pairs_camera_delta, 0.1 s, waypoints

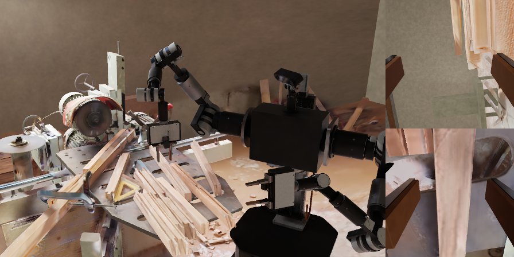R -126 132 1839, 0 94 34, -93 13 -34, 49. L 199 229 1450, -96 12 -27, 5 97 25, 65. Base. Head -35 31. Camera 808, 0 -94 -34

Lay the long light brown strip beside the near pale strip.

R: position x=+0 y=+4 z=+1 rotation rx=-0.1 ry=-0.5 rz=+0.2 grip=+1 | L: position x=-1 y=+1 z=+0 rotation rx=+0.3 ry=-0.2 rz=+0.1 grip=-1 | base forward=+0 left=+0 turn_left=+0.0 | head pan=+0.2 tilt=+0.0
